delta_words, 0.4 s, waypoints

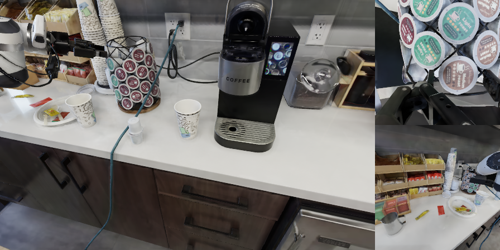R -315 229 744, 86 34 38, -41 0 91, 67. Camera 473, -2 62 79, 100 3 0

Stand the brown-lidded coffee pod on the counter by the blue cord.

R right 0 tipaway 0 close 4
